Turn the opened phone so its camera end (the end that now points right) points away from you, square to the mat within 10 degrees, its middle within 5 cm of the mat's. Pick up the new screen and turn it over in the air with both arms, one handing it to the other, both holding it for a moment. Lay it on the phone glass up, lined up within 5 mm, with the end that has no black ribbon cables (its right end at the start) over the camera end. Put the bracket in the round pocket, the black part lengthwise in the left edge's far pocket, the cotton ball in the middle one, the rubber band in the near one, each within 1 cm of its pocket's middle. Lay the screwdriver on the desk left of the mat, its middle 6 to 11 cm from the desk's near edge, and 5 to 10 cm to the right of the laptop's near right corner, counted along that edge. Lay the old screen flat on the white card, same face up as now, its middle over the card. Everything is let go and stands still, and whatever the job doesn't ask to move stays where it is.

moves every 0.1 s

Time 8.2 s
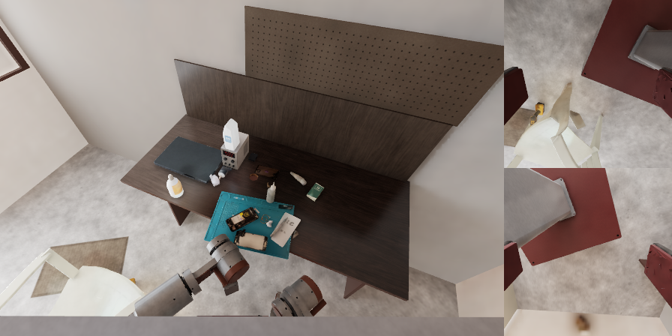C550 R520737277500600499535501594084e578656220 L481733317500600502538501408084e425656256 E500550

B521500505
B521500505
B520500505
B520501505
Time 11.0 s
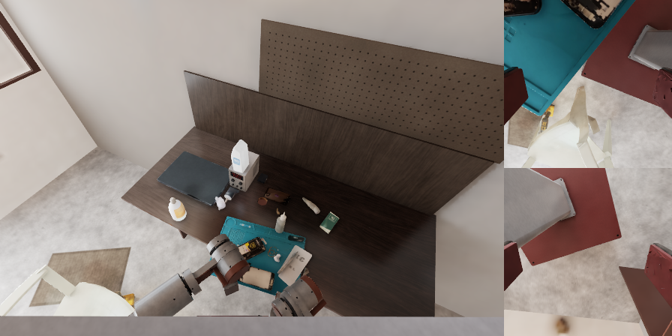C550 R521732275500600499534501594084e579652218 L481729315500600502539501408084e426652253 E500550

B521500505
B521500505
B521500505
B520500505
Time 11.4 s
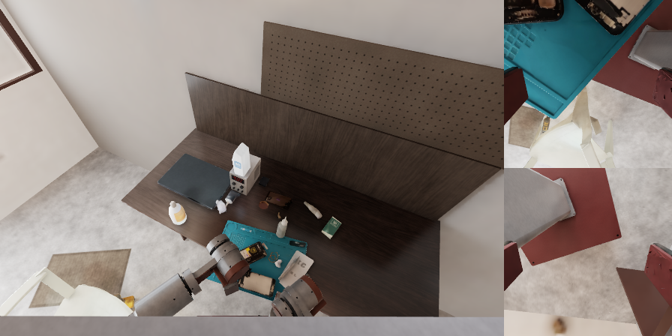C550 R522731278500600499535501594084e579650220 L483727319500600502537501407084e427650258 E500550

B520500505
B520500505
B521500504
B521500504
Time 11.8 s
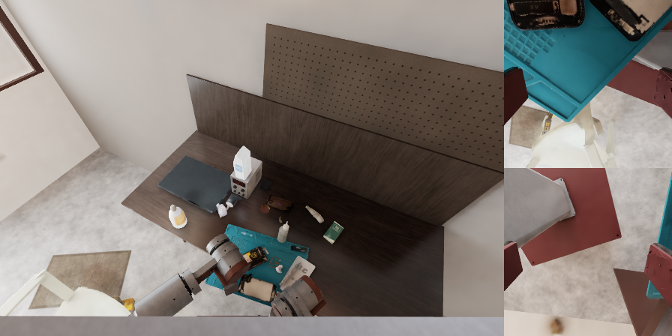C550 R522732276500600499536501593084e578651218 L483728316500600502537501407084e426651256 E500550

B521500505
B521500505
B521500505
B521500505
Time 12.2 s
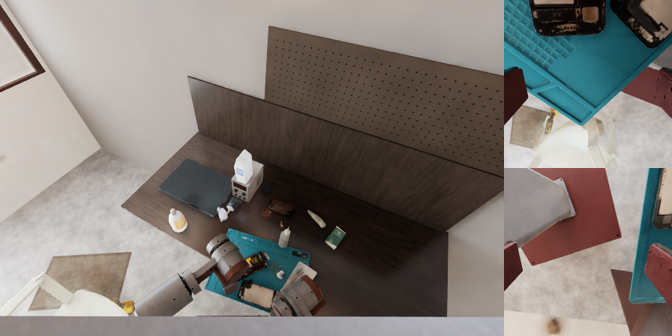C550 R518733276500600499536501593084e575652218 L480729317500600502537501407084e423652257 E500550

B521500505
B521500505
B521500505
B521500505
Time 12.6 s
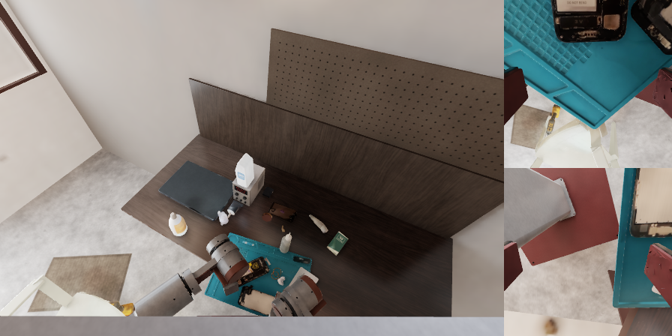C550 R525734275500600499534501594084e583653219 L486730315500600502539501408084e431653254 E500550

B521500505
B521500505
B521500505
B520500505
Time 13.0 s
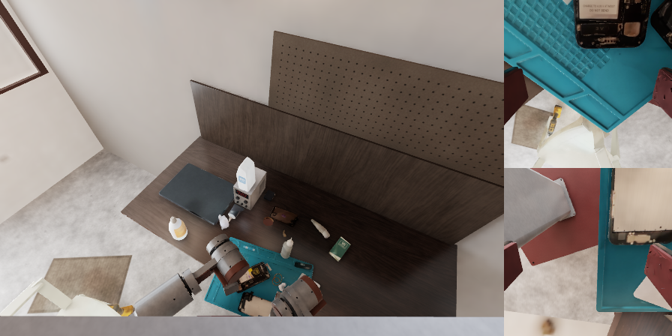C550 R519734275500600499534501594084e577653218 L480730315500600502538501408084e424653254 E500550

B520500505
B520500504
B521500504
B521500505
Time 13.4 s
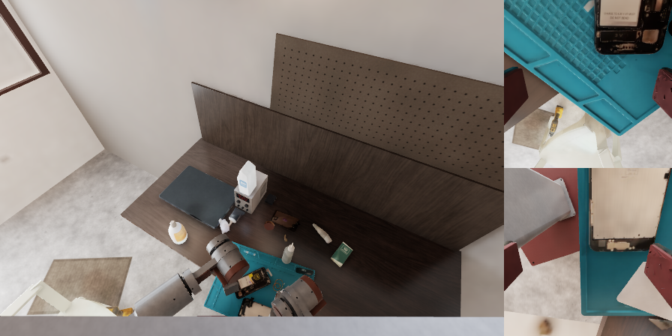C550 R518734271500600499534501594084e576653214 L479730310500600502539501408084e424653249 E500550

B521500505
B521500505
B521500505
B521500505
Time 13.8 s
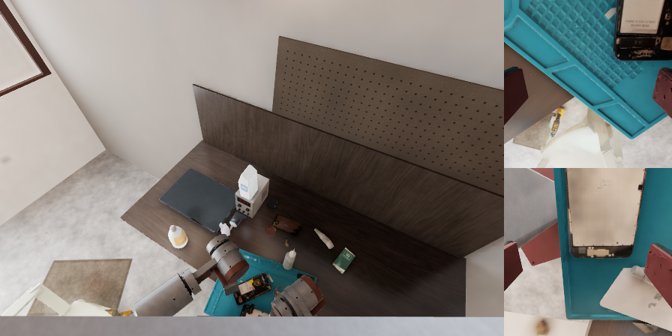C550 R519734277500600499534501594084e576653219 L479730317500600502538501408084e424653255 E500550

B521500505
B521500505
B516501503
B511501502
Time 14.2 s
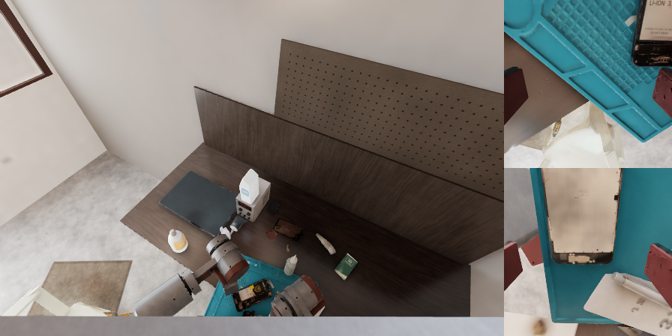C550 R519733275500600499534501594084e577652218 L480729315500600502539501408084e425652253 E500550

B506501501
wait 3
B497502500
B493503501
B488505501
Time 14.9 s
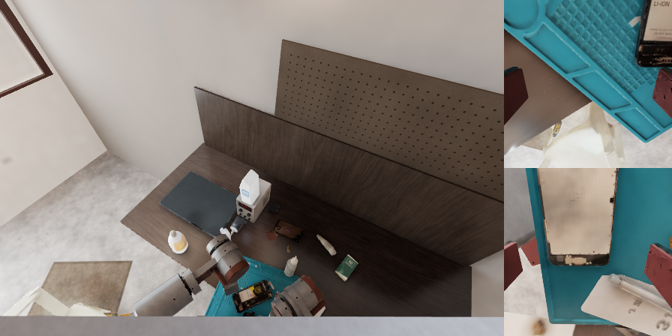C550 R520735272500600499534501594084e577654215 L480731312500600502539501408084e425654250 E500550

B485506500
B487505500
B491504500
B495503500
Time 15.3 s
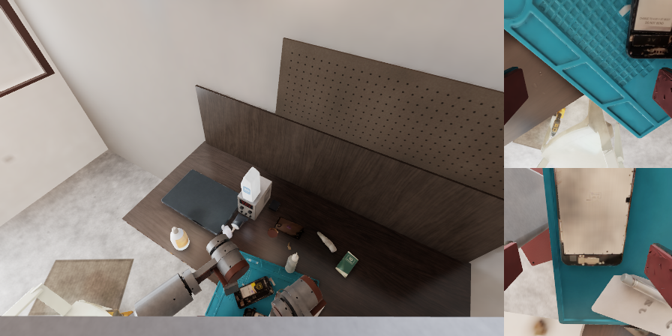C550 R518736273500600499535501594084e575655216 L479732313500600502538501407084e423655252 E500550

hold
hold
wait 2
R499509503e500501505
R500526509498500501500e499502514
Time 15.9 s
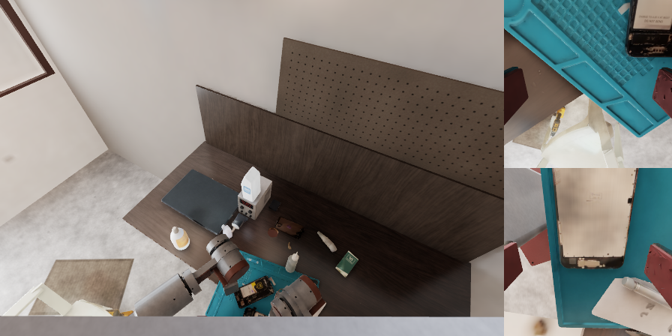C550 R518739274500600499535501594084e575655217 L479732313500600502538501407084e423655252 E500550

R501529510e499502515
R500514506e499501508
R500503502
hold
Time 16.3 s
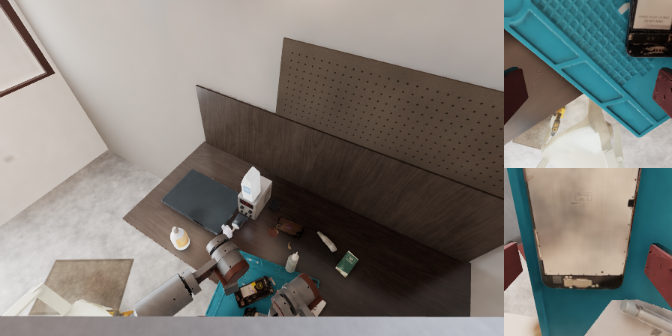C550 R519745276499600497535503594084e575656220 L479732313500600502538501407084e423655252 E500550

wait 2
R498500500500500500491
R498501500499500500491
R498501500
hold
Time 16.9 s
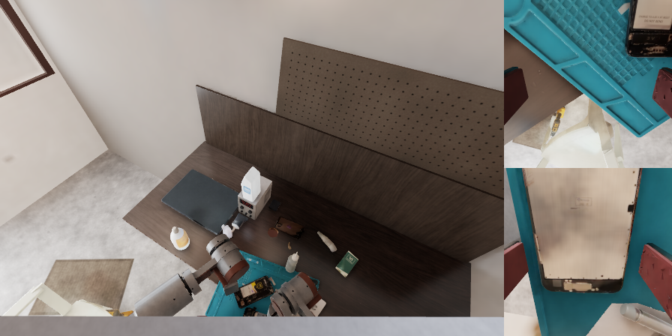C550 R518745276499600497535503594076e575656221 L479732313500600502538501407084e423655252 E500550

R500501500e506502505
R500502500e508503506
R501503500
R500502500
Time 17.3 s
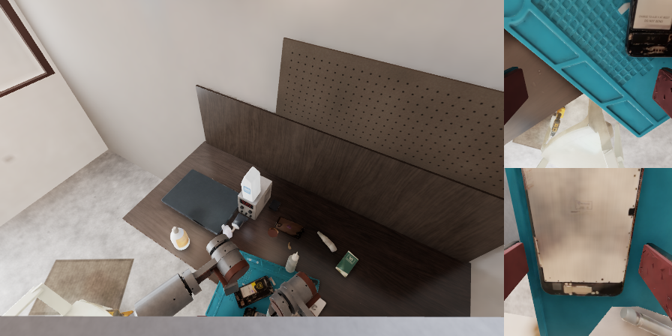C550 R518745276499600497534503594076e576656222 L479732313500600502538501407084e423655252 E500550

R500502500
hold
R499502499
R499502500e507502506
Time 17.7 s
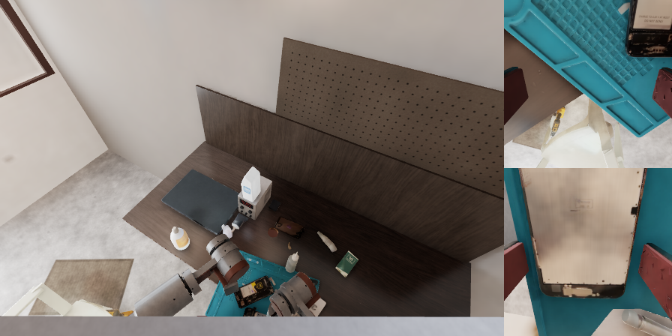C550 R518746276499600497534503594076e576656223 L479732313500600502538501407084e423655252 E500550

R500502500e508503507
R501502500
R500502499
R500500500
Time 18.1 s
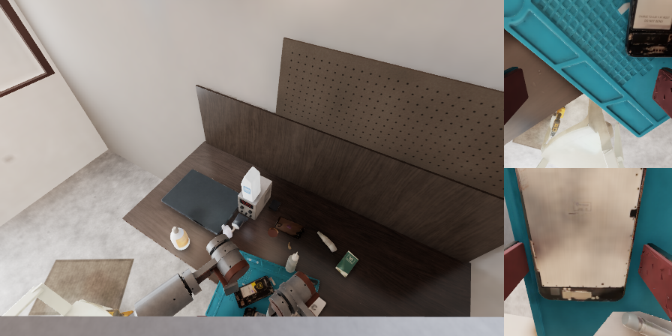C550 R517746276499600497535503594076e578657224 L479732313500600502538501407084e423655252 E500550

hold
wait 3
R500501499
R500501499500500500480
R500500500500500500480
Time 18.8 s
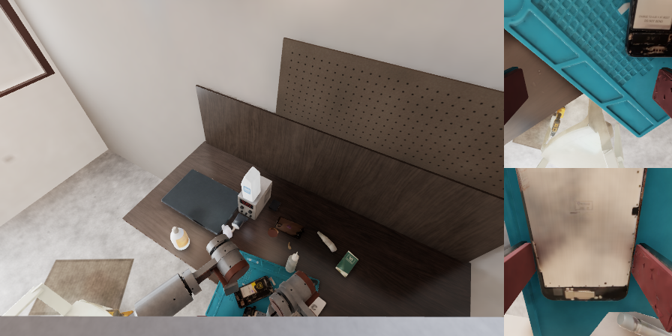C550 R518746277499600498535503594066e578657225 L479732313500600502538501407084e423655252 E500550

R500500500500500500490
R500500500500500500491
R500500500500500500491
R501493500
R502486501
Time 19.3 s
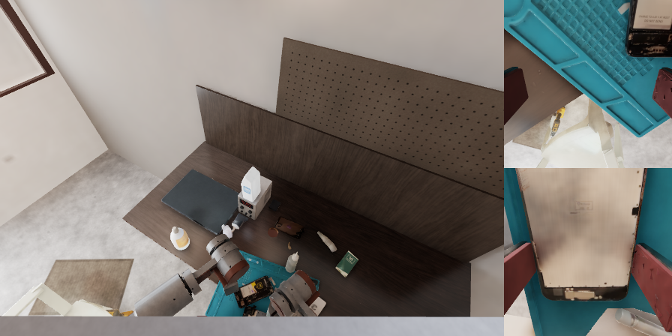C550 R518745277499600498535502594066e578657225 L479732313500600502538501407084e423655252 E500550

R506475502
R510466502
R509472502
R507481502e508502504
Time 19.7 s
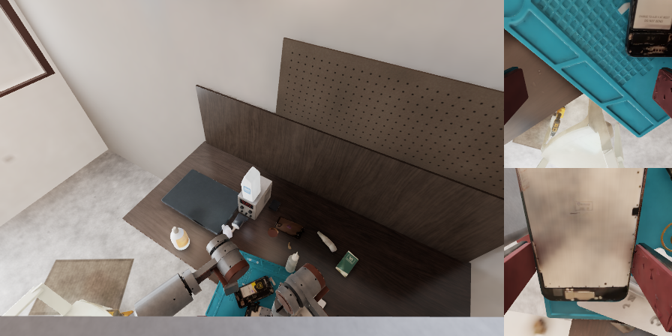C550 R521733278499600497535503594066e580657224 L479732313500600502538501407084e423655252 E500550

R503491501e506502505
R501498499
hold
hold
R502502498499500500490e501500500
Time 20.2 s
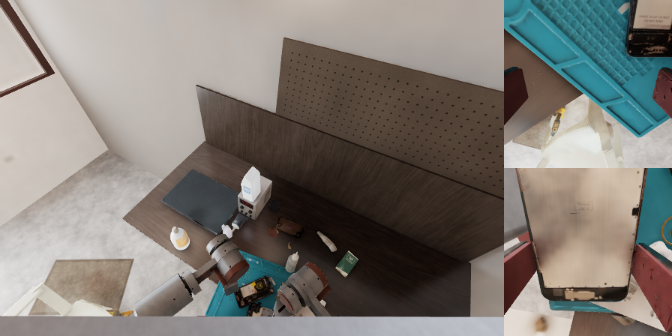C550 R521732277499600497534503594066e582658224 L479732313500600502538501407084e423655252 E500550

R507506493495500501490e502500500
R513510487489499502490e504500501
R518512481484499504490e506501503
R520511476481500506490e508501503
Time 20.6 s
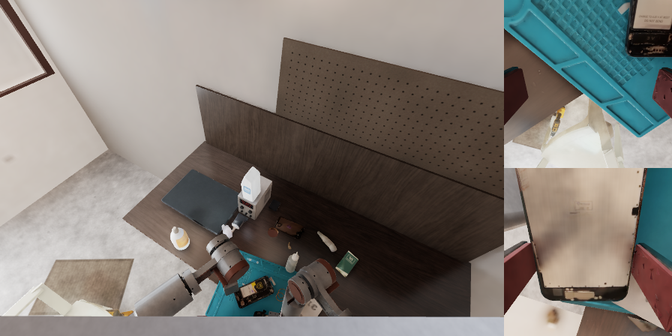C550 R527736271494598479532522592066e584658225 L479732313500600502538501407084e423655252 E500550

R521508473478500510490e510501503
R519503473477501515490e512501504
R517495477477503519490e514501505
R514487483479505524490e516501505
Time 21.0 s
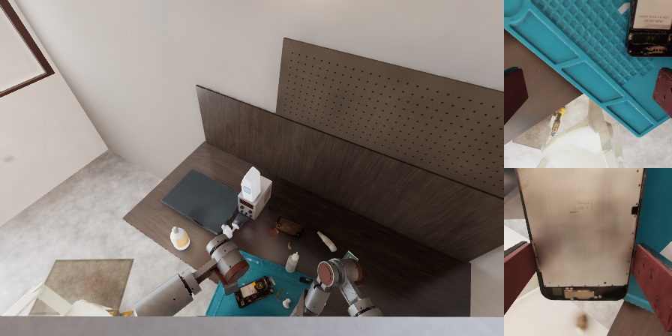C550 R534735261471581449523557579066e589658227 L479732313500600502538501407084e423655252 E500550

R511478493482507530490e517500505
R512469504487510533490e518500506
R514462516493513535490e519500505
R519458526498515537490e519499505
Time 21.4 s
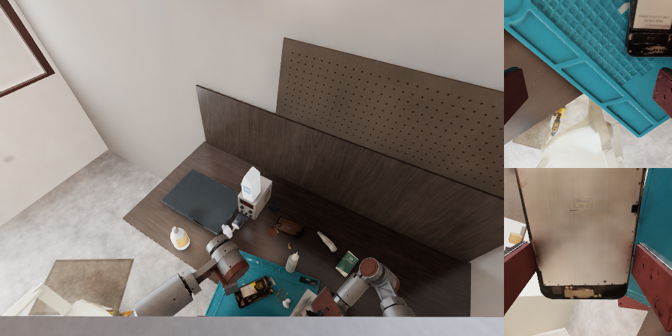C550 R540722264430547446498574567066e596658229 L479732313500600502538501407084e423655252 E500550

R525454535504518537490e519499506
R532452540509520534490e519498505
R539453542513521531490e519498504
R543456540515521527490e518498504
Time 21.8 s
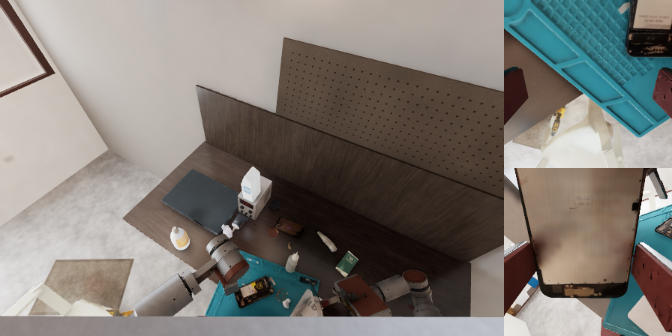C550 R553702281404510475485558580066e604657232 L479732313500600502538501407084e423655252 E500550

R545460535516521523490e516498503
R544465529516519519490e514498503
R539472522513516514490e512498502
R530480515510512509490e508499501
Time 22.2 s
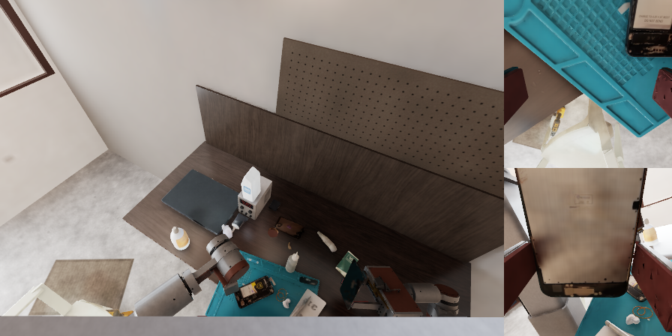C550 R570688292401488500495537593066e609657233 L479732313500600502538501407084e423655252 E500550

R518488508506507505490e505499501
R507495503502503502490e502500500
R501499500
hold
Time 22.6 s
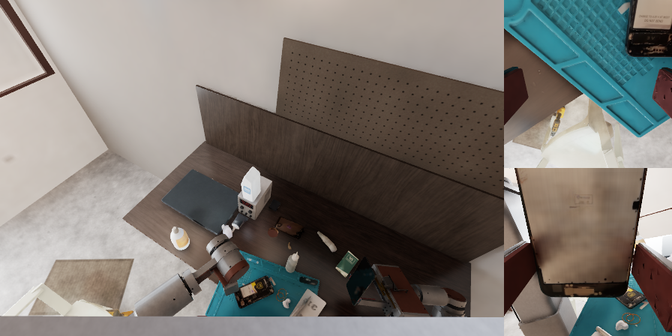C550 R573687293401485504498533594066e610657233 L479732313500600502538501407084e424655253 E500550

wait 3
L511502498e504498505
L537508491499501499500e512494517
L558515483499502498500e519489527
L558517483e523485533
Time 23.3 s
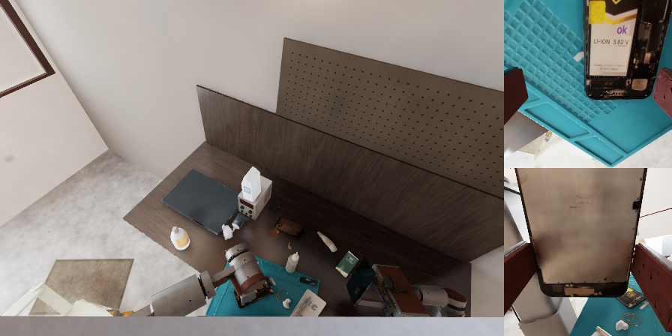C550 R573687293401485504498533594066e610657232 L495738307501600500537499407084e428652259 E500550

L543517486501501501500e521484530
L523512492501501502500e516488521
L508505498e508494509
hold
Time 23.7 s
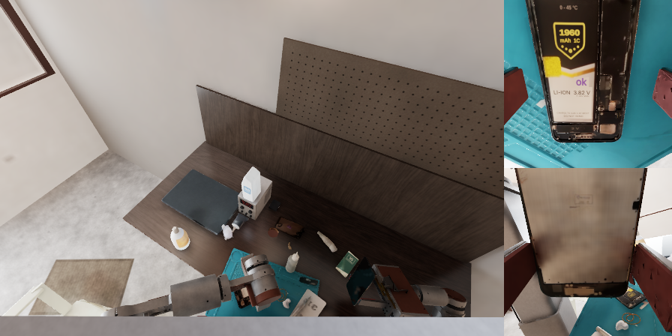C550 R573687293401485504499533594066e610657232 L504742304500600501536501407084e433648266 E500550

hold
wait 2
L502503503500499500500
L503507505500498501500
L502509504e510496500
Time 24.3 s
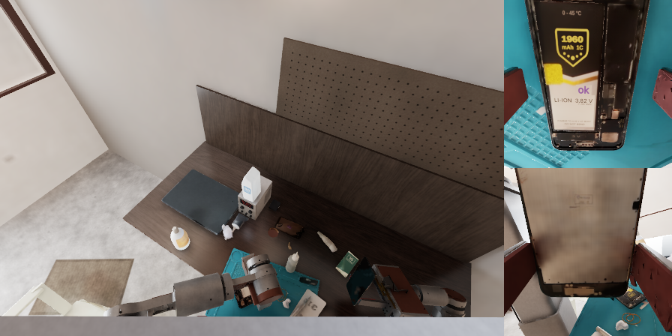C550 R573687293401485504499533594066e610657232 L505744305499600501538501407084e435647267 E500550

L501510502e506498500
L501507500500500500473
L500502500500500500473
L500500500500500500489
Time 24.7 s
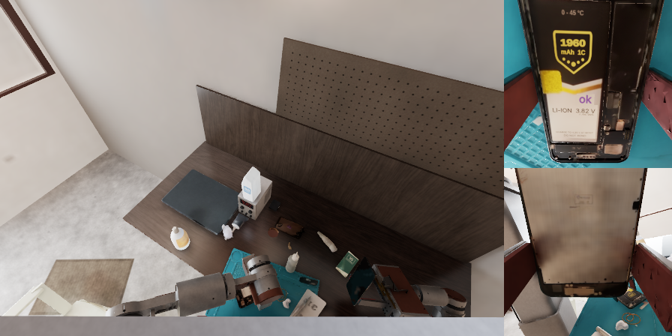C550 R573687293401485504499533594066e610657232 L505746305499600500538501407067e436647268 E500550

L500500500500500500492
L500500500500500500492
L500500500500500500492
L500496500500499500490
L500493499
L500493497500494500490
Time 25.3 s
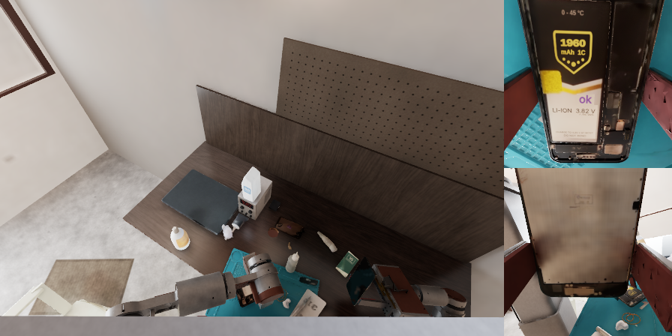C550 R573687293401485504499533594066e610657232 L506743306500600501540501409067e436647267 E500550

L499494495500489500490
L499497493500486500490e501505485
L499500492500483500490e502504485
L499501491500482500490
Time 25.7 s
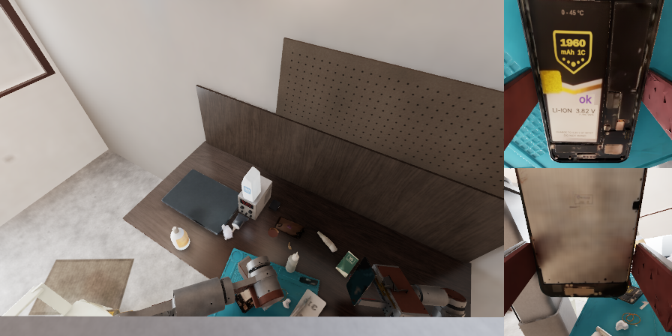C550 R573687293401485504499533594066e610657232 L505743303499600501560501420067e436649263 E500550

L500501491500483500490
L499501491500483500490
L499501492500483500490
L499501492500483500490
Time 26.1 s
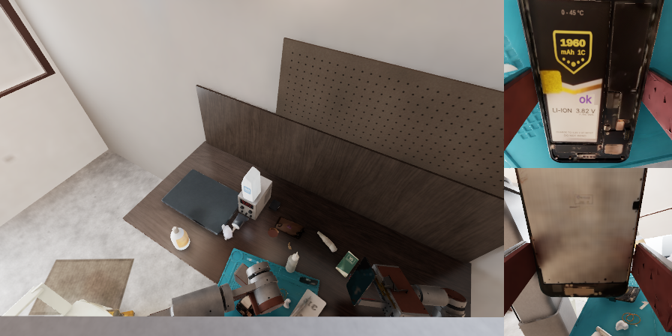C550 R573687293401485504499533594065e610657232 L505743300499600501579501439067e436650259 E500550

L499500492500483500490
L499501491500484500490
L500501491500484500490
L500503494500488500490
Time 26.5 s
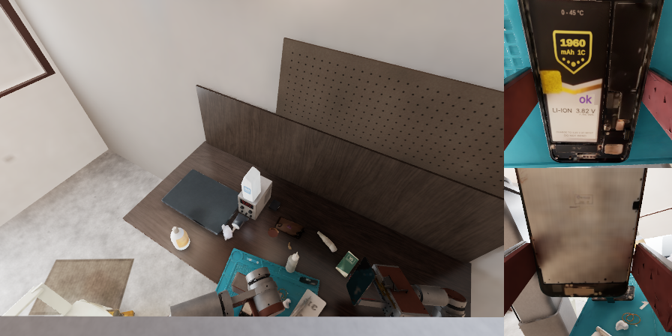C550 R573687293401485504499533594065e610657232 L504744297499600501592501460067e436651255 E500550

L500506496500492500490
L499506498500496500490
L499504500
L500502500500500500514
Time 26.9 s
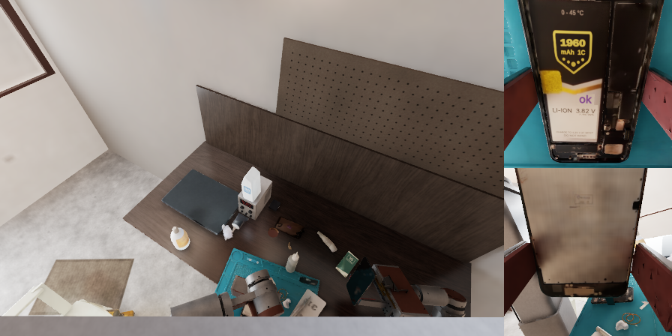C550 R573687293401485504499533594065e610657232 L504745296499600501594501465067e436651255 E500550

L500501500500500500514
L500500500500500500506
hold
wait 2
L500493500
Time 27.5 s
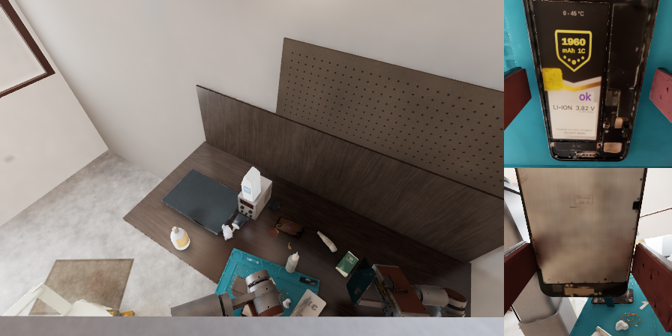C550 R573687293401485504499533594065e610657232 L504745296499600501594501465080e436651255 E500550

L500486500
L499474504
L499464506
L499461507
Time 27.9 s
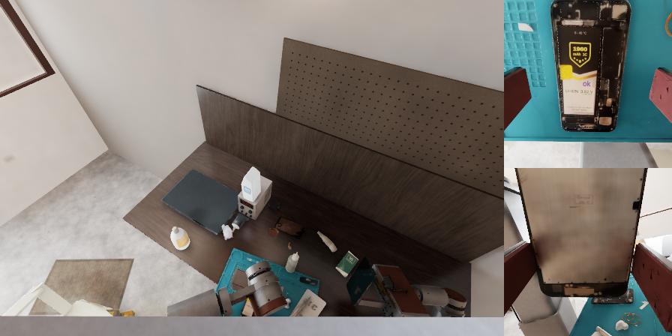C550 R573687293401485504499533594065e610657232 L505732298500600501594501465080e435651254 E500550

L499461508
L500471506
L500481504
L500491502
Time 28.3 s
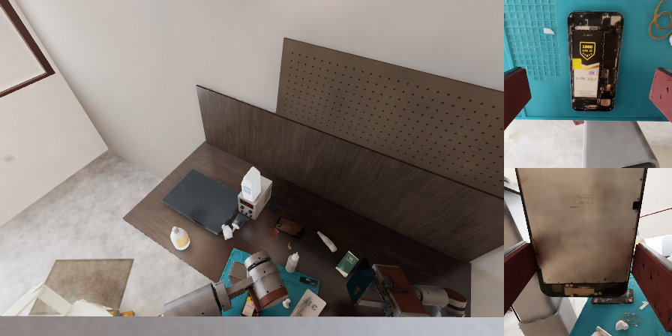C550 R573687293401485504499533594065e610657232 L503723299499600501594501465080e436651254 E500550

L500497501
hold
hold
L503501499499500499500e500500501
L510502494497497496500e499500501
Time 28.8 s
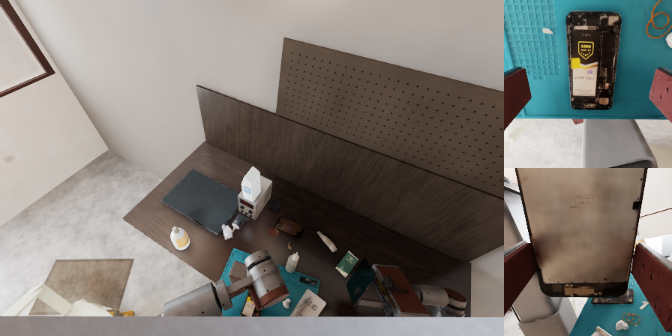C550 R573687293401485504499533594065e610657232 L505722299501600499594499466080e436651255 E500550

L520503488495492492500e498501500
L529504483492488488500e497501499
L537502478488484485500e497501499
L544498475485480483500e496502499
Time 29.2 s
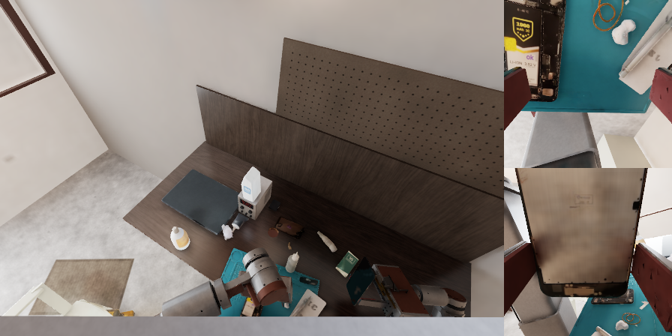C550 R573687293401485504499533594065e610657232 L519723291521597488597477488080e435651255 E500550

L549493474482477482500e496502499
L552485475479474481500e496502499
L554477478476472481500e495502499
L554470482473471482500e495502499
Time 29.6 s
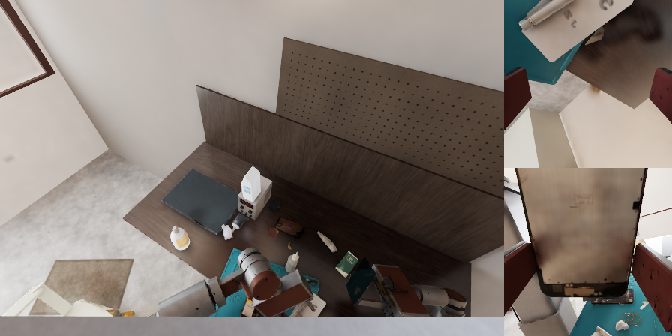C550 R573687293401485504499533594065e610657232 L542715282555579474582456537080e433652254 E500550

L551463489469470483500e496502499
L546458498467469483500e495502499
L540456506466470484500e494502498
L533457513466472486500e495502499
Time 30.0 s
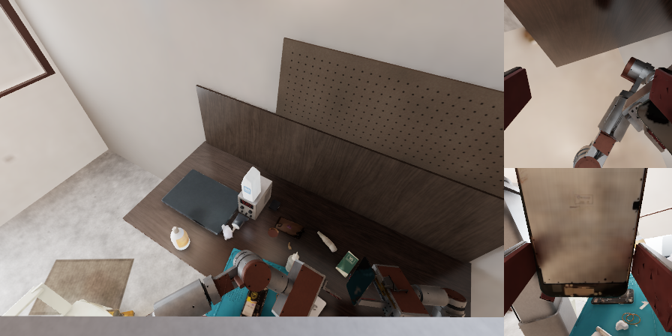C550 R573687293401485504499533594065e610657232 L561697282584548474543472586080e431653254 E500550

L527458520466474487500e496501499
L520462525468477488500e496501499
L513468527470479490500e496501499
L508474526473482492500e496501499
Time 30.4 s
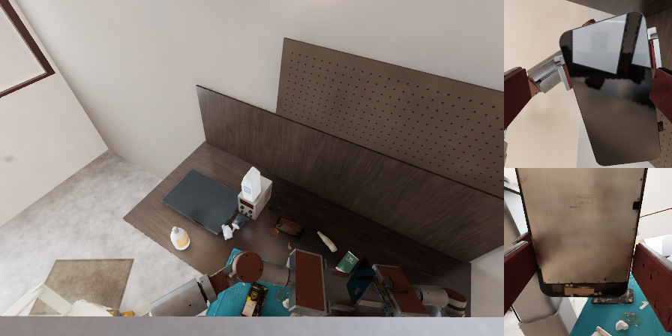C550 R573687293401485504499533594065e610657232 L568682292596524488510512599080e429653254 E500550

L505481522479486493500e497501499
L502487517485490494500e498501500
L500493510491495497500e499500500
L500498504496498499500e500500500
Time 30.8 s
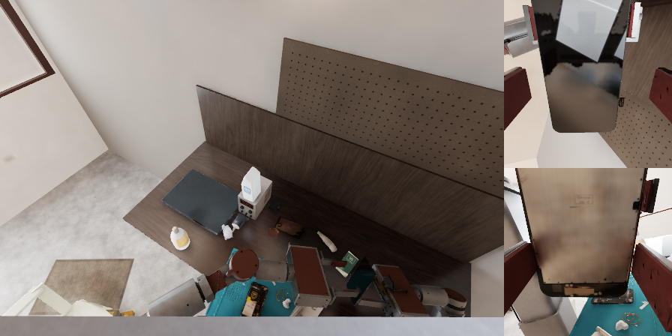C550 R573687293401485504499533594065e610657232 L569677298599515496499531595080e428654253 E500550

hold
hold
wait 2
R492499503e495501501
R478498508e485502501
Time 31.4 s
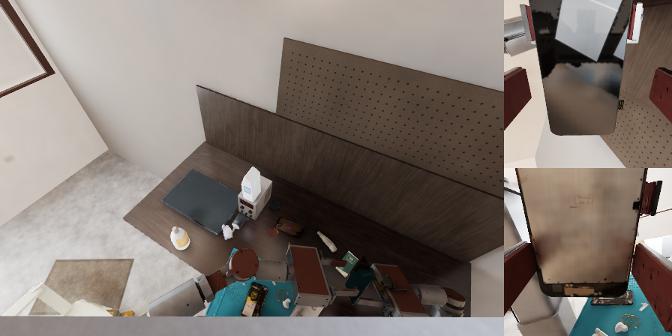C550 R571686294401484504499533594065e609657232 L569677298599515496499531595080e428654253 E500550

R475497508e483502500
R487498504e491501500
R497499501
hold
